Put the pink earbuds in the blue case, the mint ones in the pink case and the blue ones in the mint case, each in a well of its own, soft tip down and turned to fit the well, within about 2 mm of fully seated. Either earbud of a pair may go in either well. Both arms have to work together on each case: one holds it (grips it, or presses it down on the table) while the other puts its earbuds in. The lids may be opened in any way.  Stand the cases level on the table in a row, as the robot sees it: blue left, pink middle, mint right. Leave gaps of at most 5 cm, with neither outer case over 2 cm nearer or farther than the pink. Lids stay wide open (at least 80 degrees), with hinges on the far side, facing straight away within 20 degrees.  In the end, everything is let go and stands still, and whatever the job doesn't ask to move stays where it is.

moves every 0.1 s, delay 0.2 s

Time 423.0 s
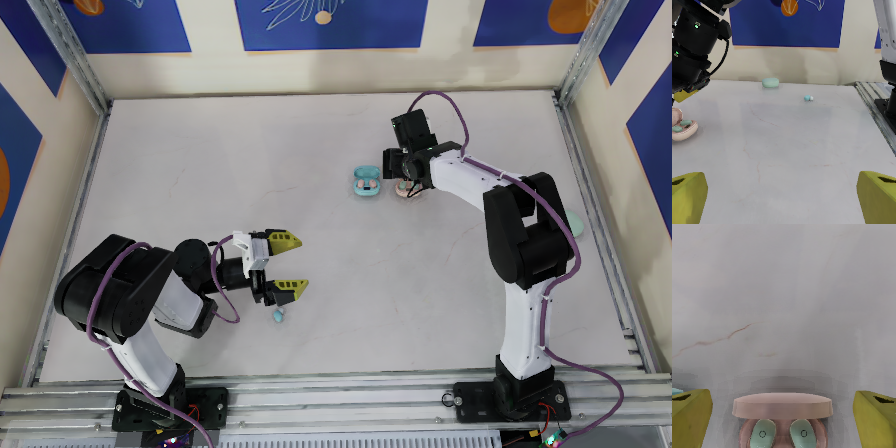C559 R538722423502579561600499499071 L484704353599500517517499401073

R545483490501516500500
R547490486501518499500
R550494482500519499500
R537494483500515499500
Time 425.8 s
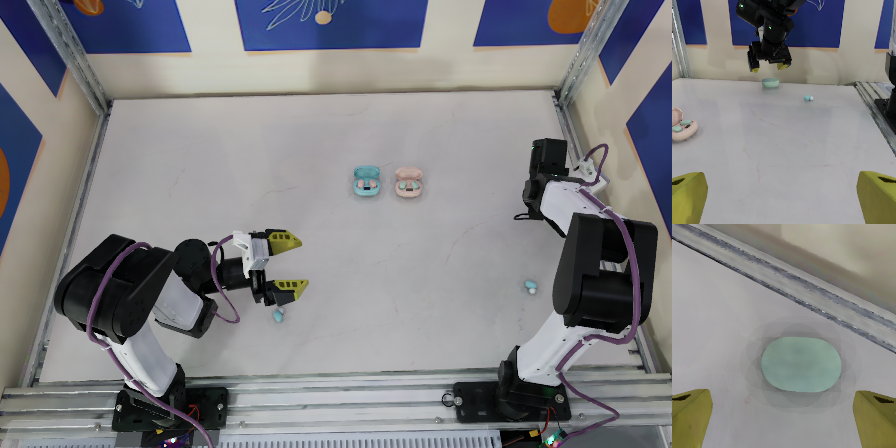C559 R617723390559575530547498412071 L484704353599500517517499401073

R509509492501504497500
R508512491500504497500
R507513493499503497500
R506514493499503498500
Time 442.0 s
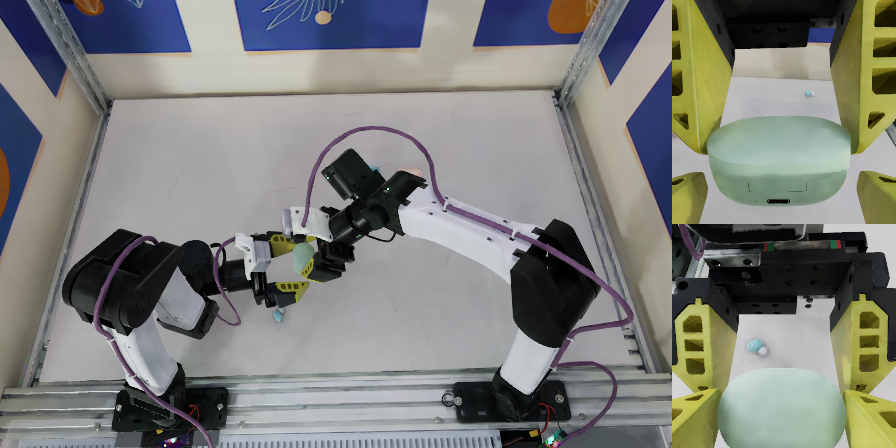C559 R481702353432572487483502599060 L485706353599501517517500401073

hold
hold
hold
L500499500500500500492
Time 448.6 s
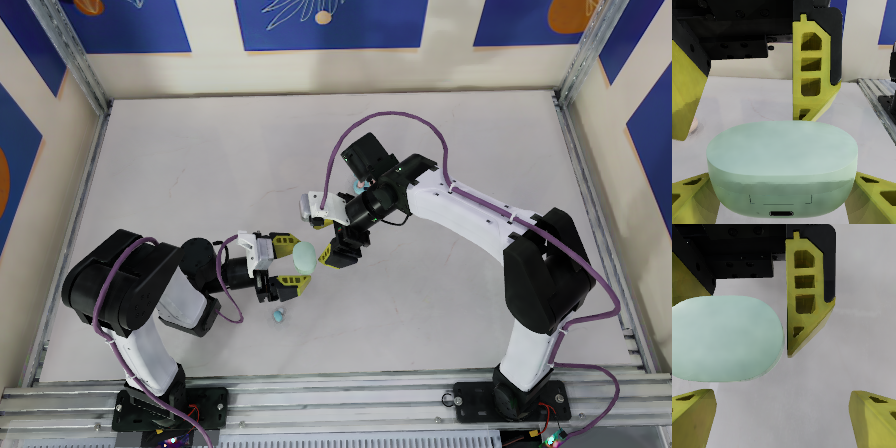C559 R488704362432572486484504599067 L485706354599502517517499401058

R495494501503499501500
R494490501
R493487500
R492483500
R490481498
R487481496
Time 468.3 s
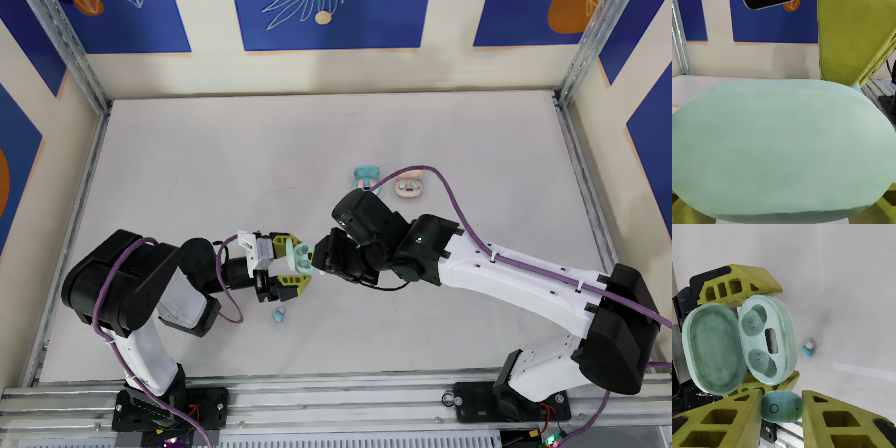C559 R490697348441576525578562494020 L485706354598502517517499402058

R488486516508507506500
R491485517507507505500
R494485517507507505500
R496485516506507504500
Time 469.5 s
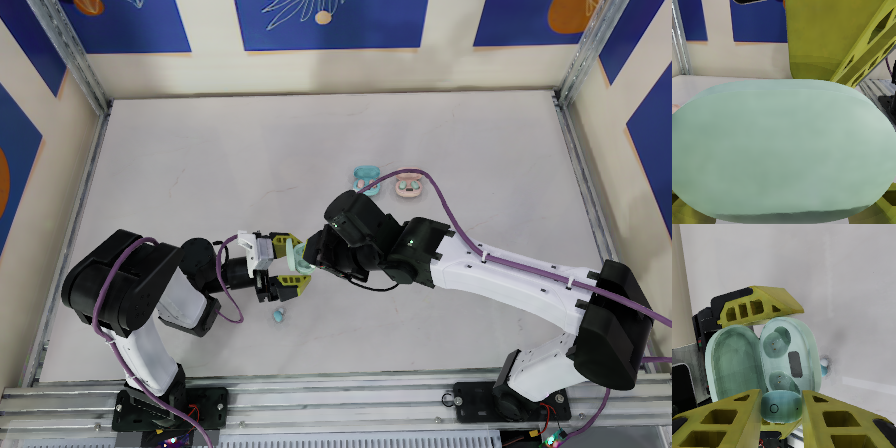C559 R486695351439573533575566494020 L485706354598502517517499402058

R500496501
hold
hold
hold
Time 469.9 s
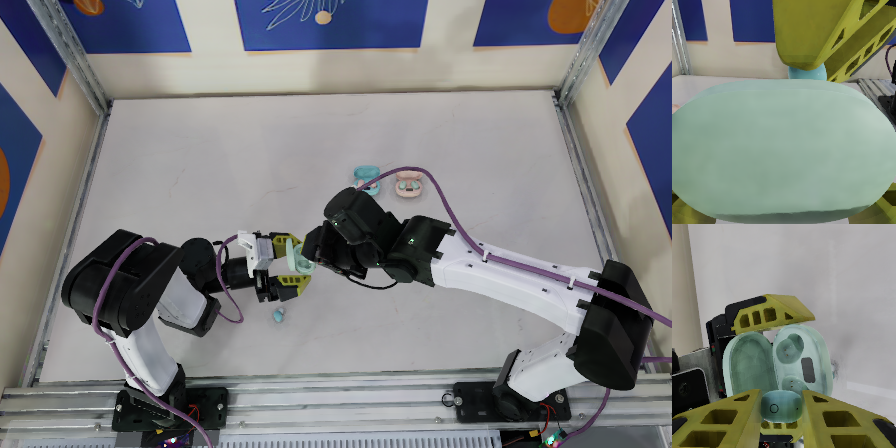C559 R486694352439571534574567494020 L485706354598502517517499402058

R498502499
R497505498
R495507499501500499500
R495508499
R495511498
R496515498
R497515498
R498515498
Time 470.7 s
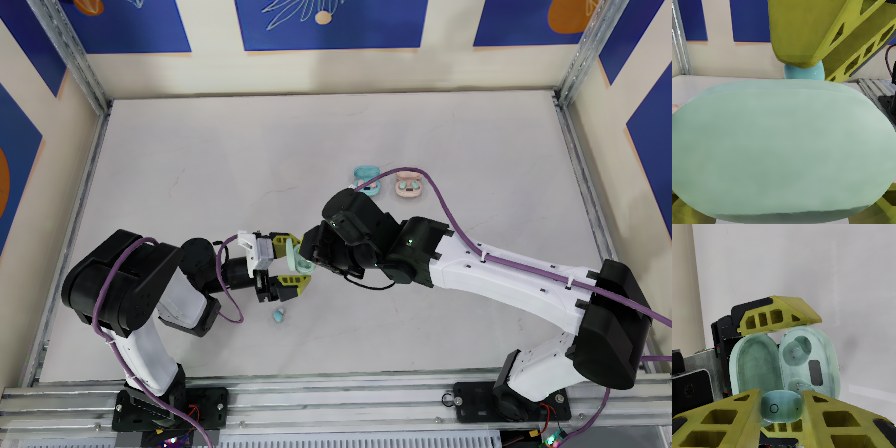C559 R485694353438570535574567495020 L485706354598502517517499402058

R500516497498500497500
R501516496498500497500
R501516496498500497500
R501516496498500497500
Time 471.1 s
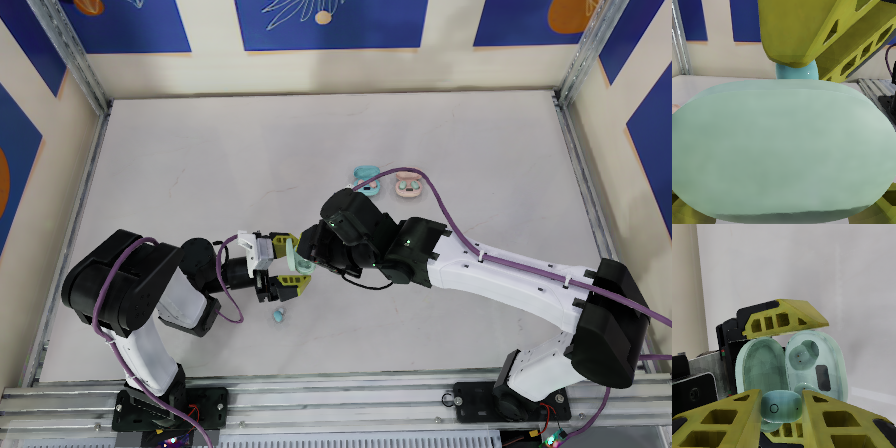C559 R484693353438569536573568495020 L485706354598502517517499402058

R502516496498500497500
R502513497498500497500
R502506499
hold
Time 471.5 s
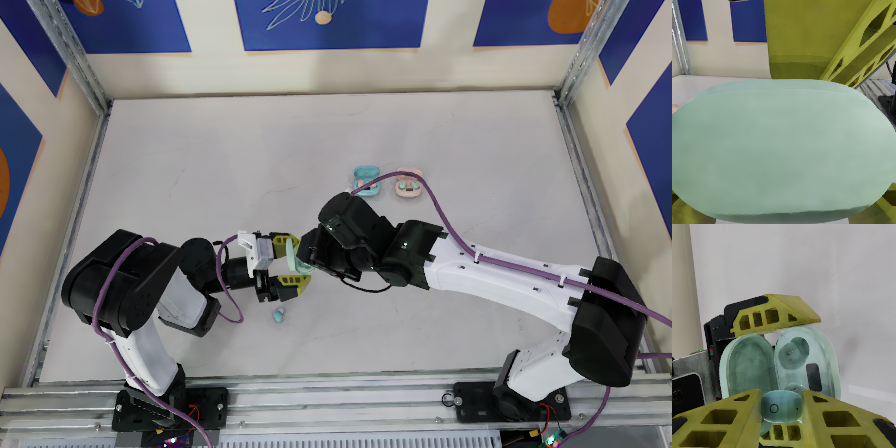C559 R484697352439571535575566494020 L485706354598502517517499402058

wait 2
R501501498
R501502497
R500502497
hold
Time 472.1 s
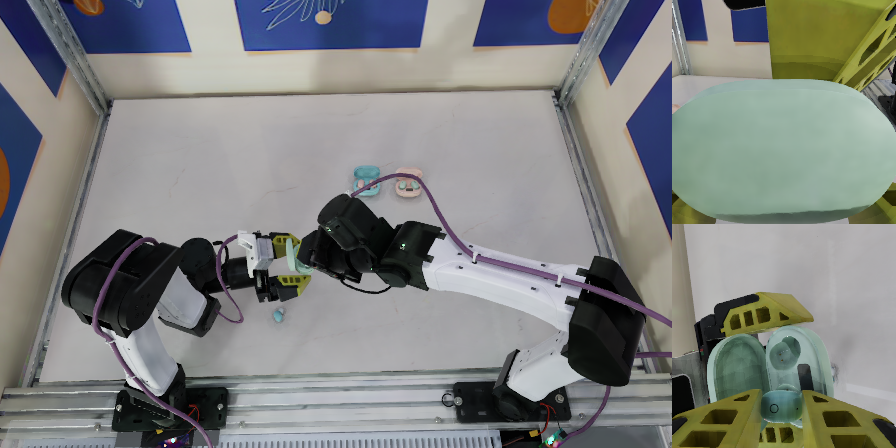C559 R484698352440572534575566494020 L485706354598502517517499402058

hold
hold
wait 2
R500498500501500501514
R500499500501500501506
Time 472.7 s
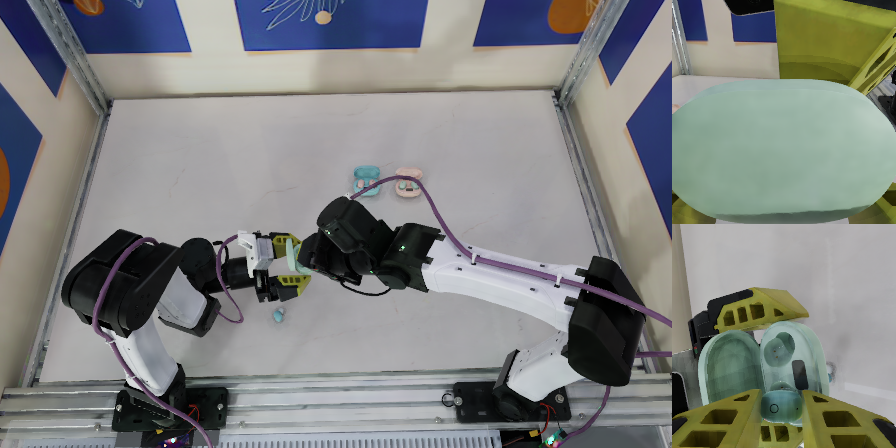C559 R484698351440572534575566494020 L485706354598502517517499402058

hold
hold
R501498500
R501499499
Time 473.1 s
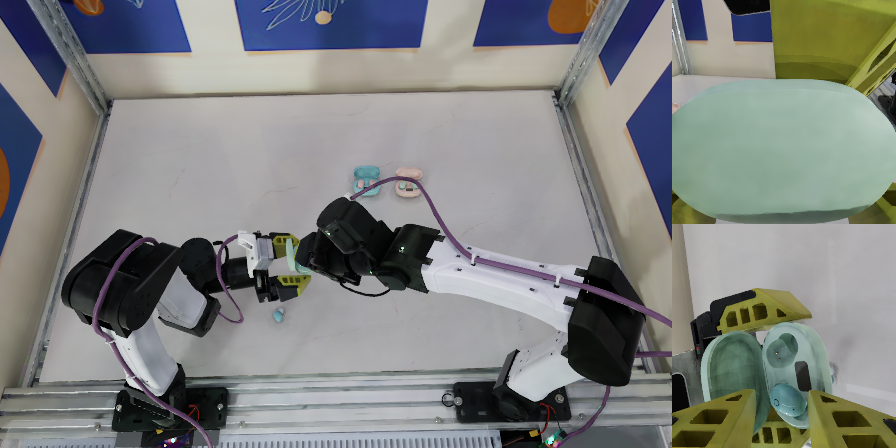C559 R484698352439571535575566494026 L485706354598502517517499402058

R501499499
R501499500
R502499500
R508488500
R515477501
R521473501501496498500
R522472500502491497500
R513481500503484494500 L495499513500498500490
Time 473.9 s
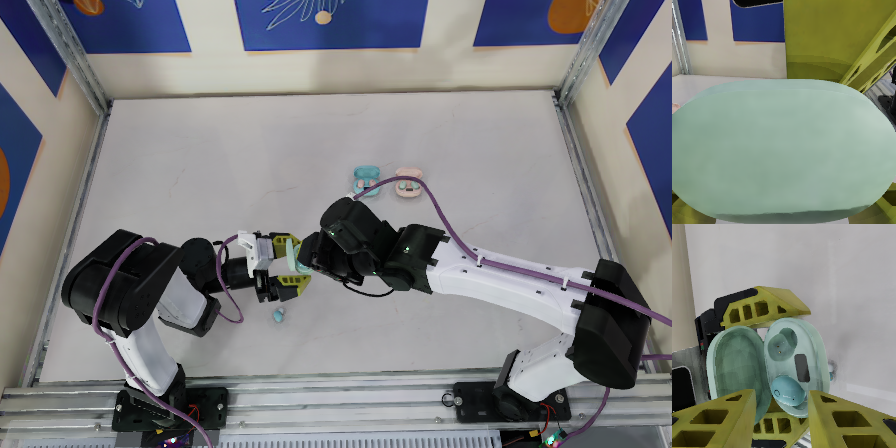C559 R487695351440571535575566494026 L485706354598502517517499402058

R503492496504477492500 L489499526500496500490
R495501492505473490500 L483498538500494500490
R491508491505472489500 L479500543499494500490
R492510494503478491500 L484503529497497501490
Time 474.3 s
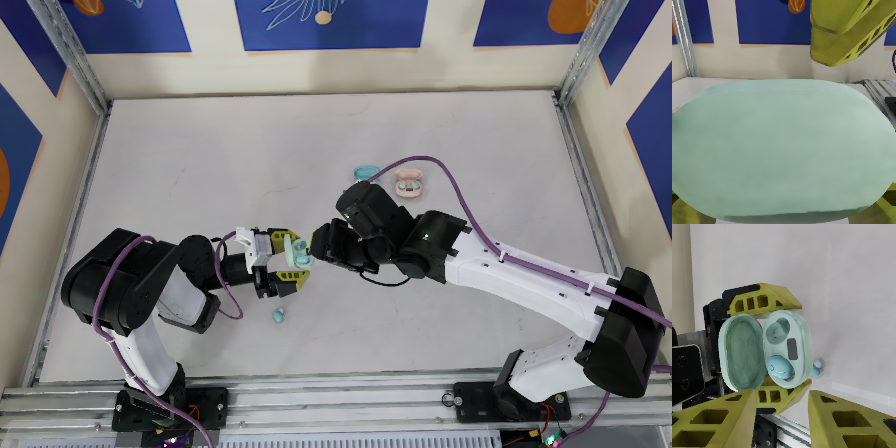C559 R490691351438573530578562509026 L483705360598500522522502402058

R492510495503478492500 L484504527496498501490
R491508495503477492500 L481504528495497501490
R491505497503481494500 L483504525496498500490
R490506497503479493500 L479505527495497500490
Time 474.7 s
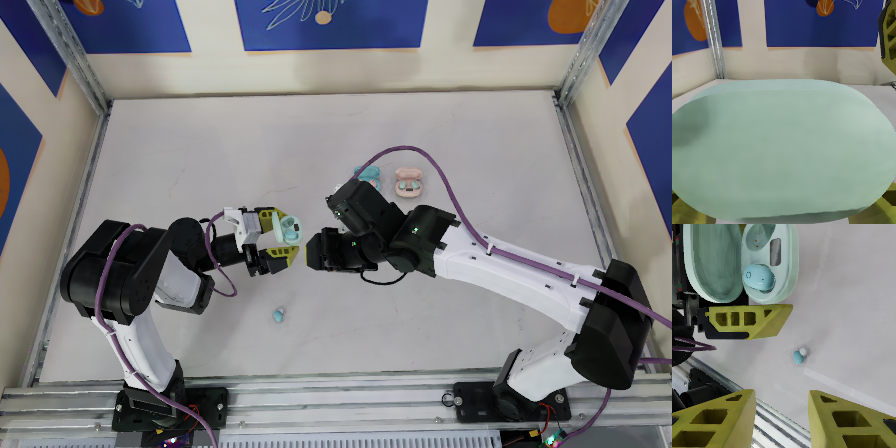C559 R488695349440577521580554528026 L477704370596500528528503404058

R491509496503477492500 L477505527495497500490
R491506497502481493500 L480503523496498500490
R492509495502479492500 L482503519495498500490
R492510493503477491500 L485505515494500500490
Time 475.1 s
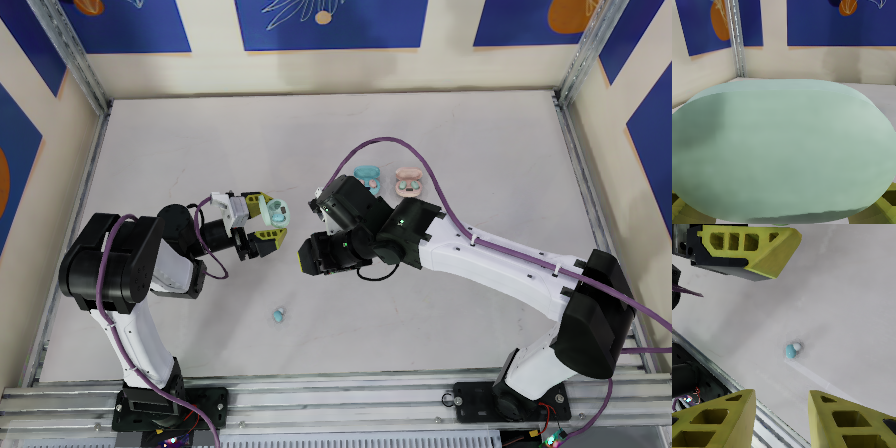C559 R485697349442580515577547544026 L470703380594499534534504406058

R489511493503473490500 L488506512494500500490
R490514493504472490500 L492506508494500500490
R490515490503471489500 L497507503494501500490
R491515488503470489500 L498506502495501500490
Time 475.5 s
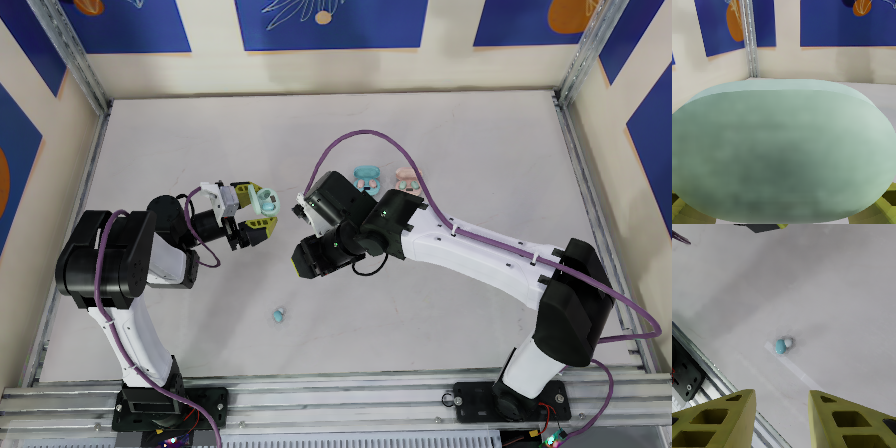C559 R483700349447585509570538561026 L467703383594500535535503406058

R490515487503469489500 L498506502495501500490
R491515487503469488500 L498505502496501500490
R492516486503469488500 L498504502497501500490
R492517486503470487500 L498503502
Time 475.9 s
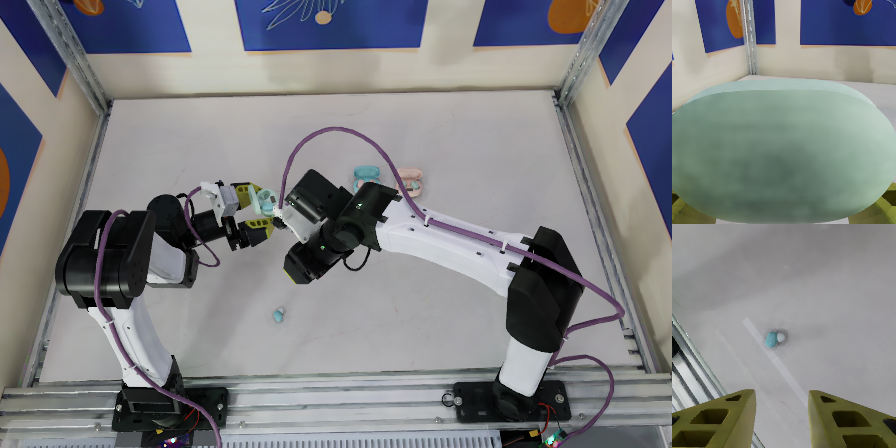C559 R479704348455589502555526579026 L467704383594501535535501406058

R495518487503470487500 L498502501
R496518489503471486500
R497519491503471486500
R498519491504472485500
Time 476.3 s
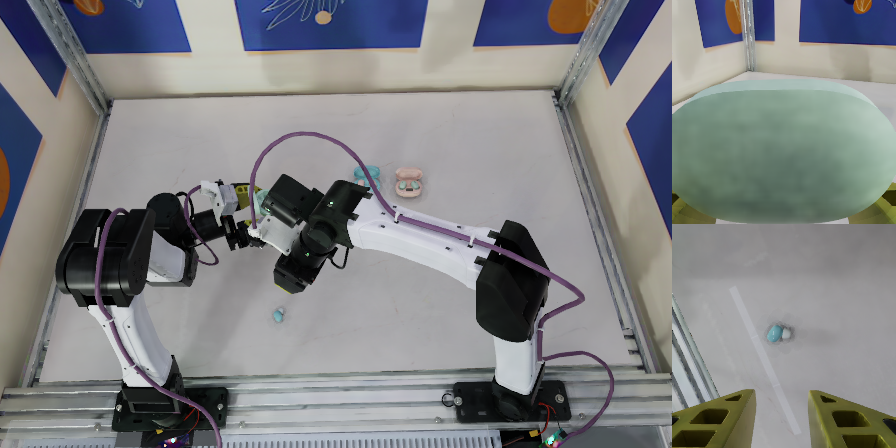C559 R475708345463593496533518593026 L466704383594501534534499406058

R499520490504472485500
R501520489504472484500
R501520490503472484500
R502521491503472484500
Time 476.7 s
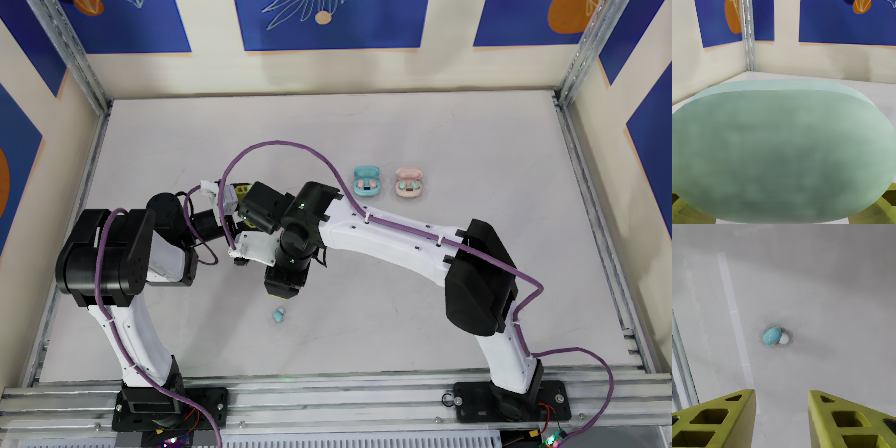C559 R470711344473596495509508599026 L466704383594501534534499406058

R503521491503472483500
R504522491503472483500
R504522490503472482500
R505523490503472482500
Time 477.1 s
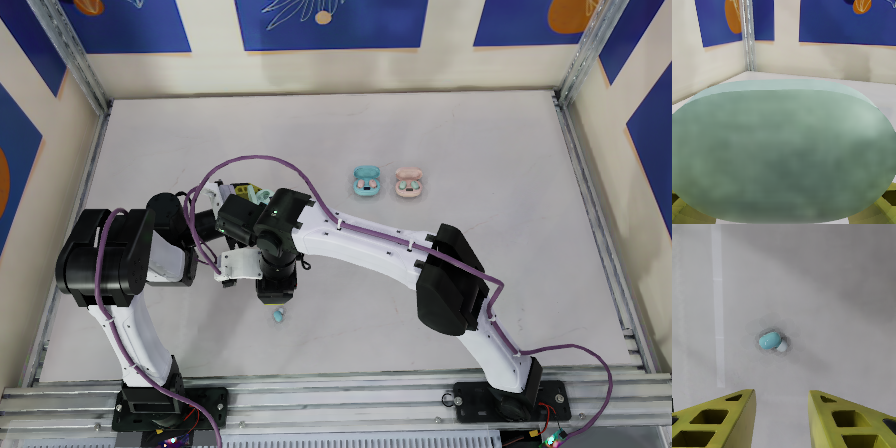C559 R467715343484599497484500599026 L466704383594501534534499406058

R507525491503474482500
R509528492502476483500
R512529493500483485500
R513528495499488488500
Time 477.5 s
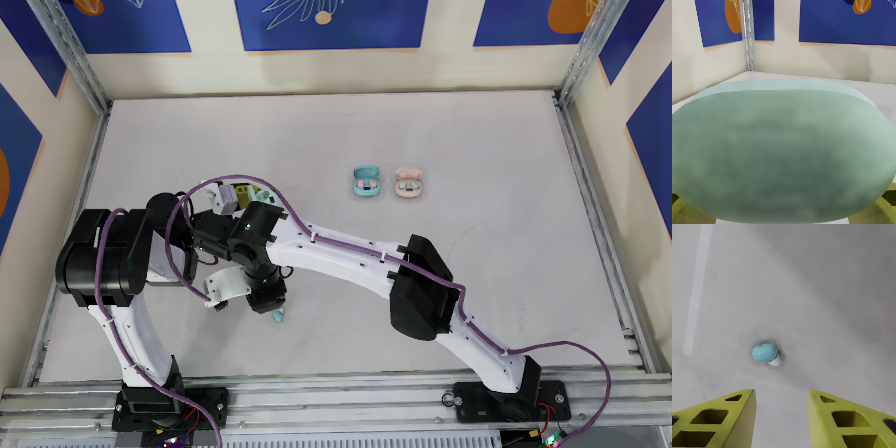C559 R463720341494600502460496592026 L466704383594501534534499406058

R513526496498493490500
R513526496497495491500
R510522496497496492500
R507520496497497494500
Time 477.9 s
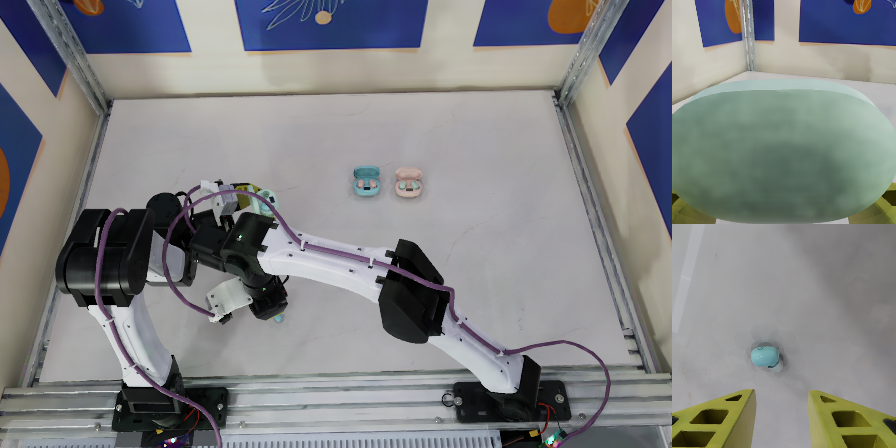C559 R465725341499600503453497588026 L466704383594501534534499406058

R507521496497497494500
R508524496497498494500
R508524496497498494500
R507520496497498494500
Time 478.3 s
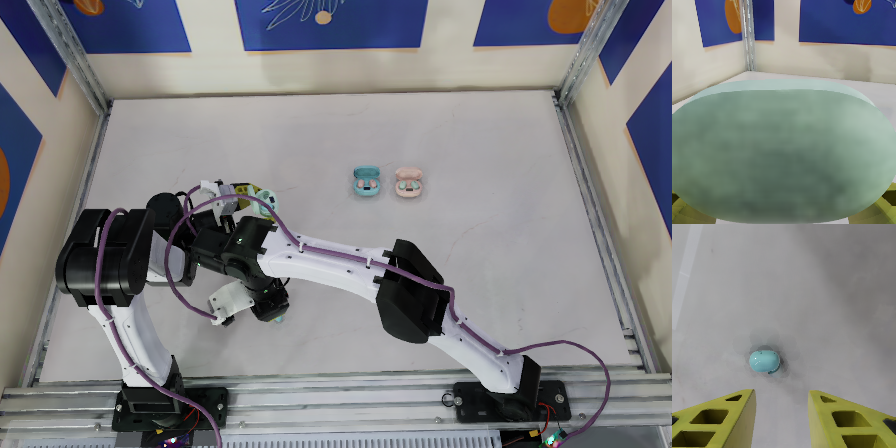C559 R465728341500600503452497588026 L466704383594501534534499406058

R506515496497498495500
R507513496497498495500
R508513495497498494500
R509513495497498494500
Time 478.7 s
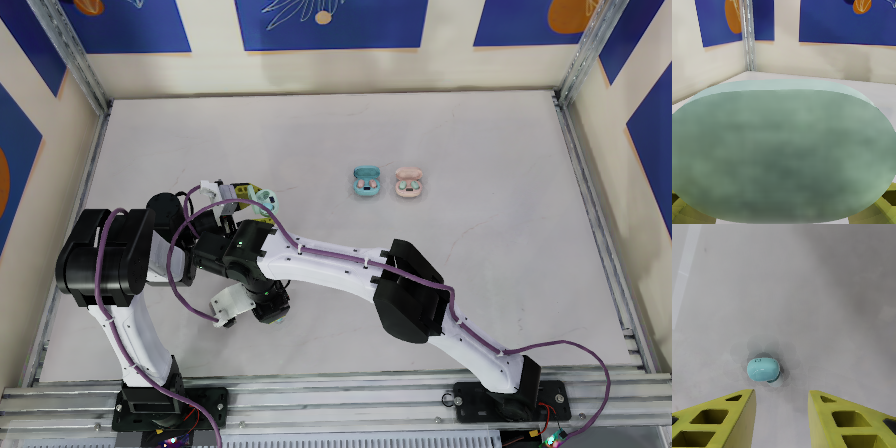C559 R465729341499600503452497588026 L466704383594501534534499406058

R509513495497498494500
R509512495497498494500
R508511495497499494500
R508508495497499495500
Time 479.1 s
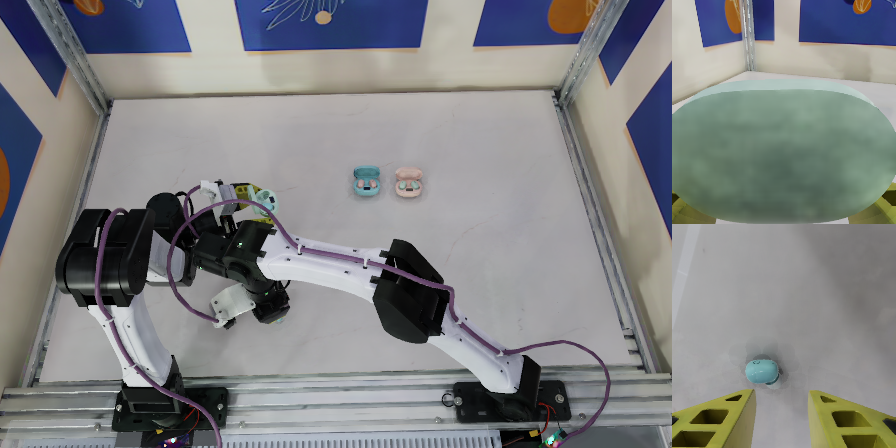C559 R465731341500600503451497587026 L466704383594501534534499406058

R506503496498500497500
R503498498
R501497499
R501497499
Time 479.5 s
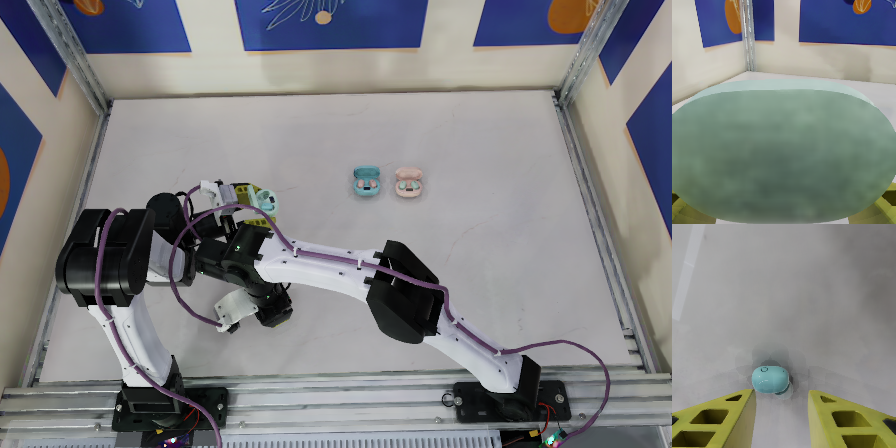C559 R467733341504600502450501587026 L466704383594501534534499406058

R500497499
R499497499
R499497500
R499497500
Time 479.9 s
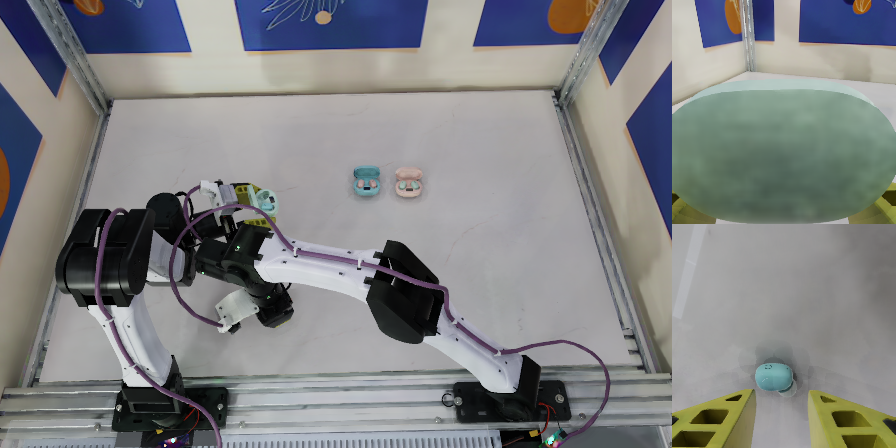C559 R467733340505600501450501587026 L466704383594501534534499406058

R499497500
R499497500
R499498500
R499498500
R499502498500500501511
R499505496500500501511
R498507495500499501506
R494505497
R491504500501500504500
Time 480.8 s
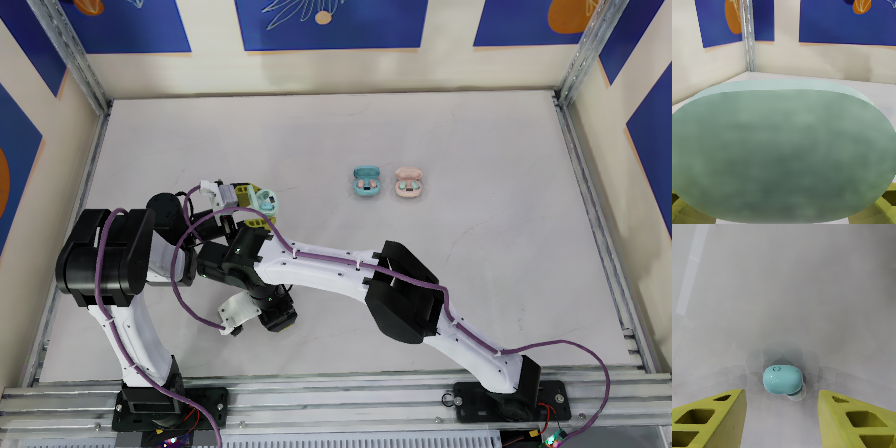C559 R469736339509600500450504586036 L466704383594501534534499406058

R492505502501500505500
R492507502501500504500
R492506502501500504500
R490501503501500505500
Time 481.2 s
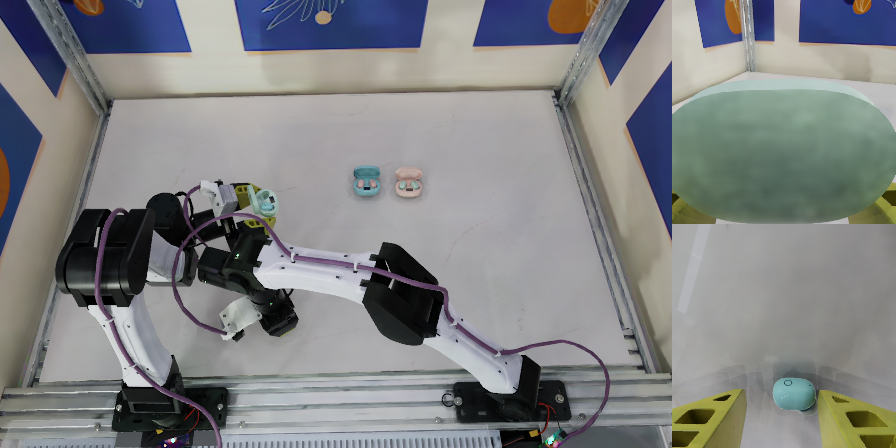C559 R469738338509600500449505586036 L466704383594501534534499406058

R491501503501500505500
R492501502501500504500
R493500502501500504500
R493499503501500504500
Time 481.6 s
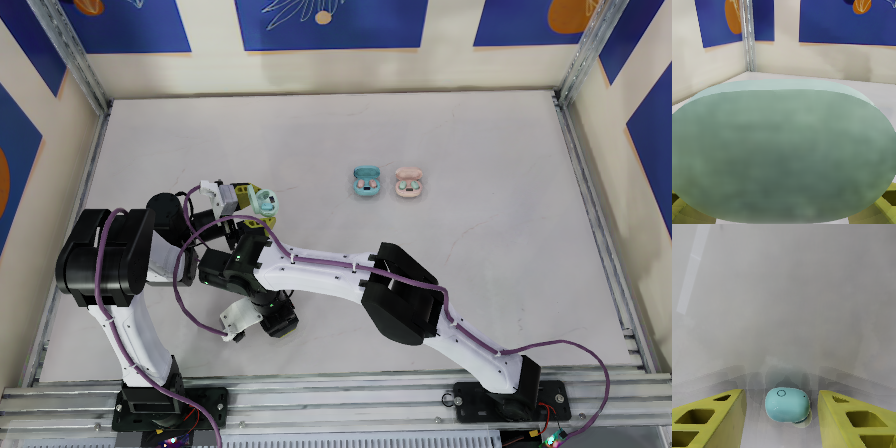C559 R469739338508600500449504586036 L466704383594501534534499406058

R493499503501500504500
R493499502501500503500
R495499502
R498499501
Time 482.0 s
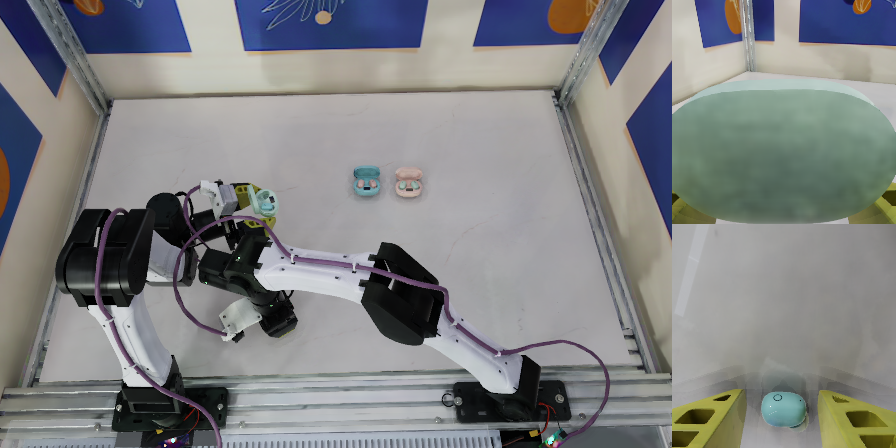C559 R468739339506600501449502586036 L466704383594501534534499406058

hold
hold
hold
hold
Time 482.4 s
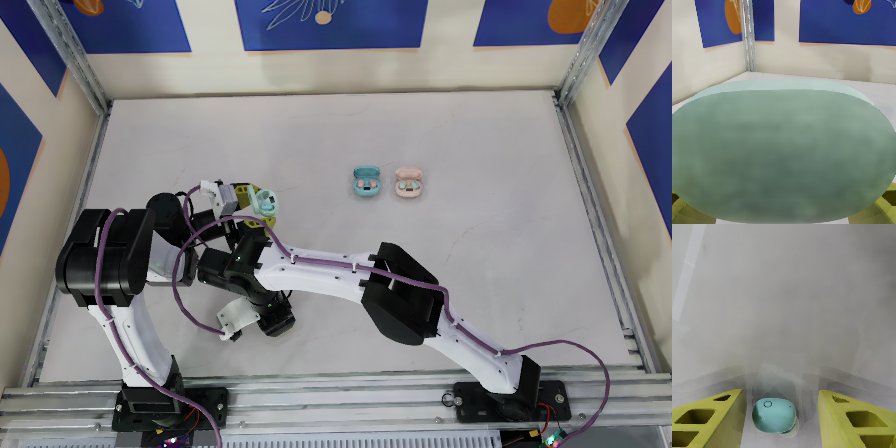C559 R467739339505600501449501586036 L466704383594501534534499406058

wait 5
R501499500500500500495
R501499500500500500495
R501499500500500500495
R501499500500500500495
R501499500500500500495
R501499500500500500495
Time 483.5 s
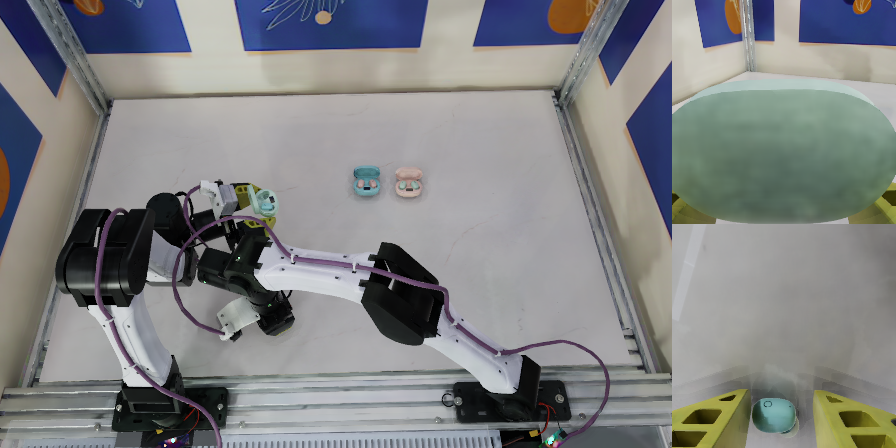C559 R467739339505600501449501586029 L466704383594501534534499406058

R501499500500500500495
R501499500500500500495
R501499500500500500495
R501499500500500500495
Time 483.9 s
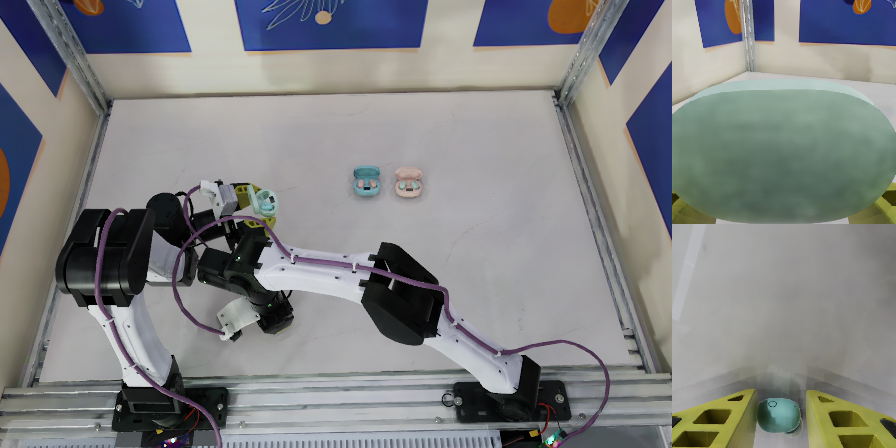C559 R467739339505600501449501586023 L466704383594501534534499406058

R501499500500500500495
R501499500500500500495
R501500500500500500495
R500500500500500500508
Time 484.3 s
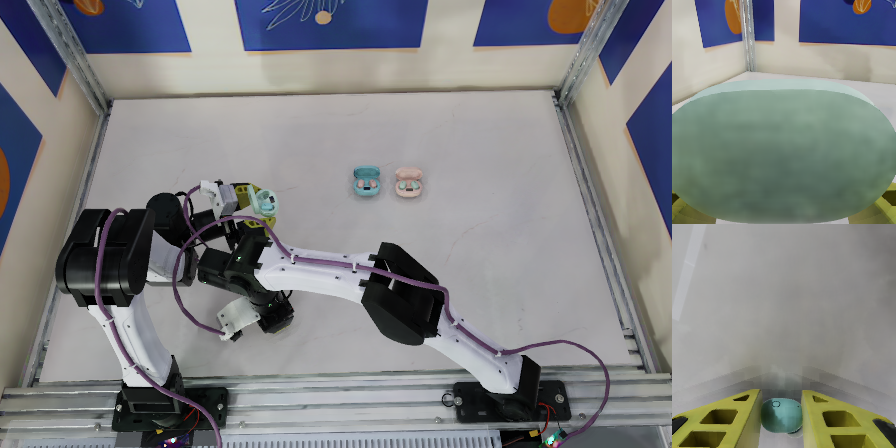C559 R467739339505600501449501586020 L466704383594501534534499406058

hold
hold
hold
hold
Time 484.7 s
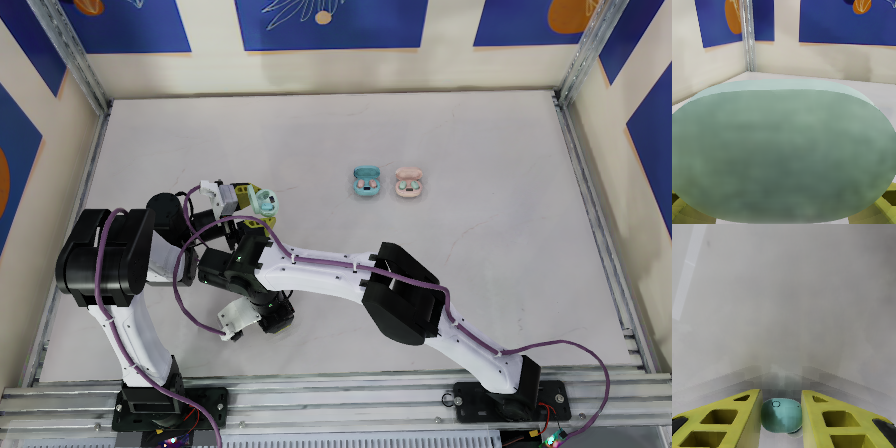C559 R467739339505600501449501586020 L466704383594501534534499406058

R500487500
R500474501
R503467508500496500500 L490500510499494500490
R505465516500492501500 L480500519500488500490
R515476526500485500500 L475500523500486499490
R523485536499481499500 L475500524499485499490
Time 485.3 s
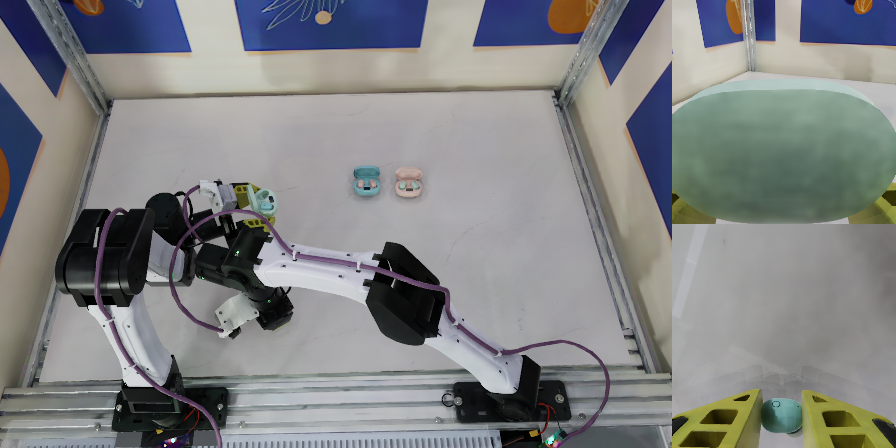C559 R467732339504600501446501584020 L464704385593501537537499407058

R520492532500483500500 L484500518499489499490
R523497531500481499500 L491498511500493500490
R524500529500477499500 L496499507500496500490
R516501524500479500500 L498499505500497500490
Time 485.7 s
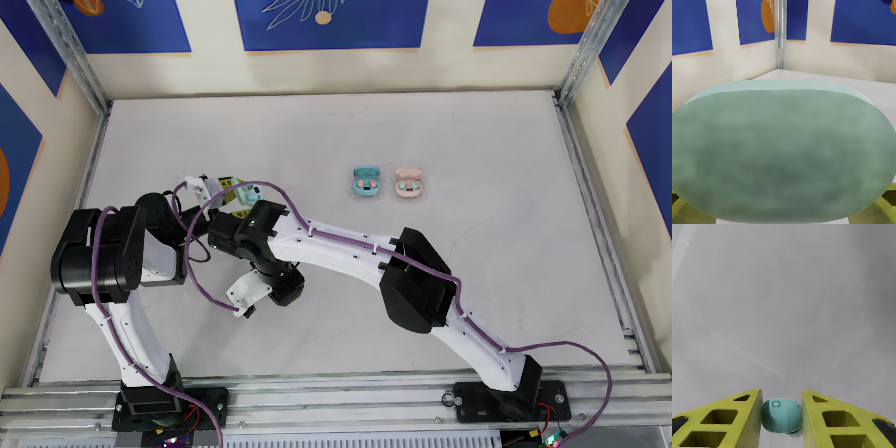C559 R474728350504600501435502576020 L458705390588501547547499412058

R516500528501478502500 L498499505
R518500533502477502500 L498499504
R517500529502480502500 L498499504
R514503528502482503500 L498499503
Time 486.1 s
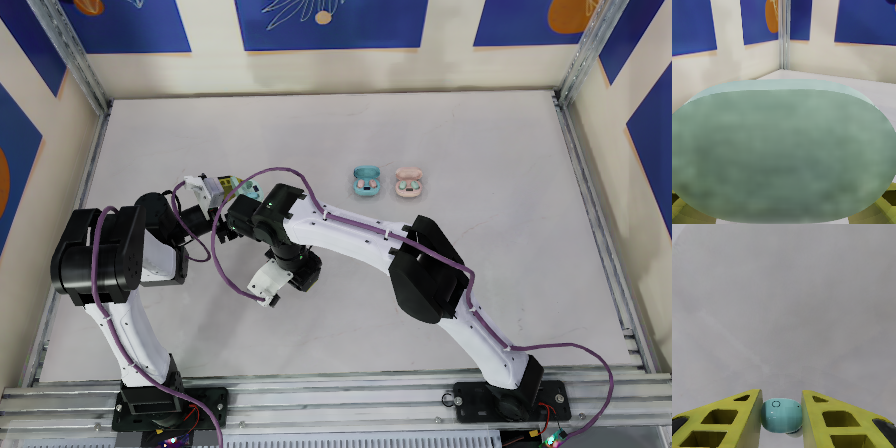C559 R481728356506600500421505561020 L458705390588501548548499412058

R511508524502483503500 L499499502
R507509518502487502500
R501512513502491502500
R497514510503494502500
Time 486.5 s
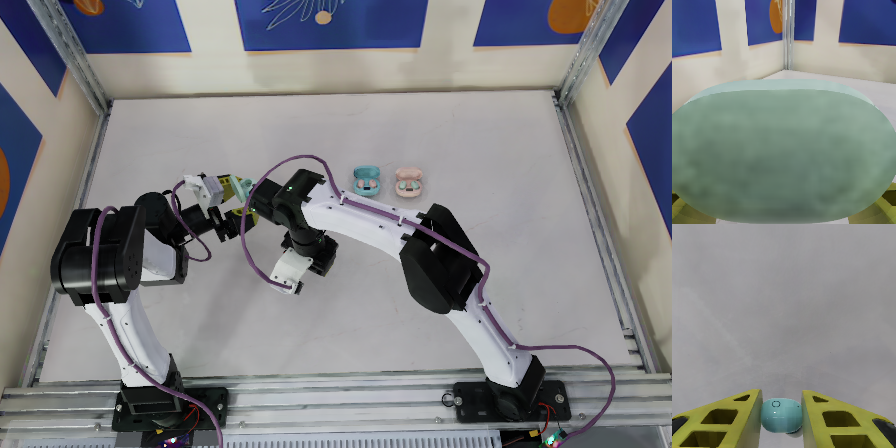C559 R487729362506600500413505549020 L458705391587501549549499413058

R496516507503497502500
R496512507502498502500
R496510508503499502500
R496510508503499502500
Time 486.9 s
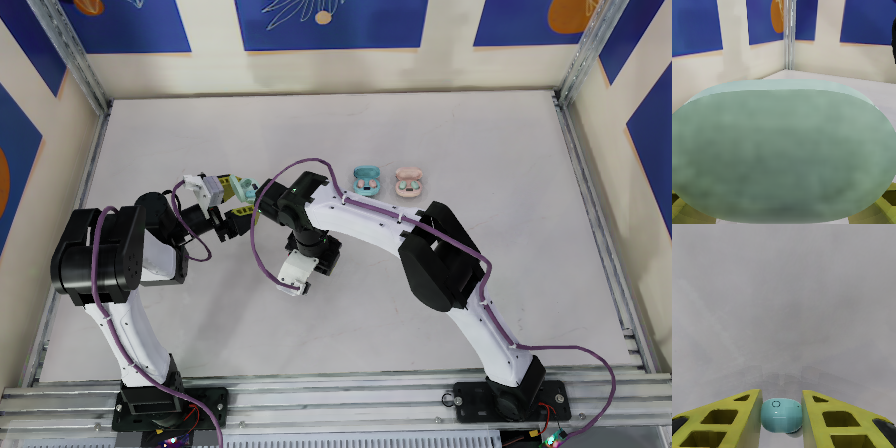C559 R488732363505600500411505545020 L458705391587501549549498413058

R497512507
R497513506
R497513507
R498512506
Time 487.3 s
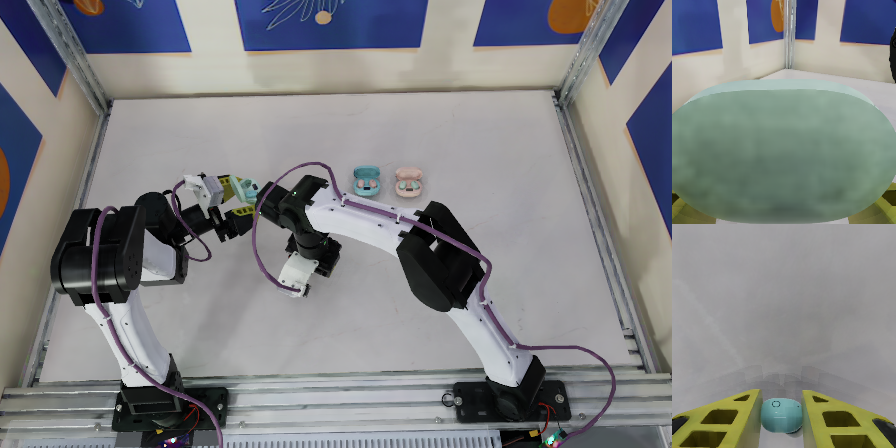C559 R487734363504600501410504544020 L458705391587501549549498413058

R498510506
R498508506
R498507506
R498507506
